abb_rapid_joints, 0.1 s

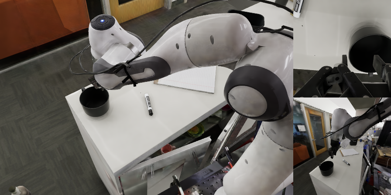R joints 1 9 23 -116 -10 134 18, 578 243 179, 20 2 -98, -19 98 -2, 45. Camera -69 403 922, 54 -29 -79, -47 -88 0
MoveAbsJ [1.4,8.7,23.3,-116.0,-10.2,134.4,18.1], vmax, fine, tool0;
g_MoveTo 44.5;

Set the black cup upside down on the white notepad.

MoveAbsJ [2.9,17.1,23.2,-106.1,-13.0,132.0,16.9], vmax, fine, tool0;
g_MoveTo 45.1;
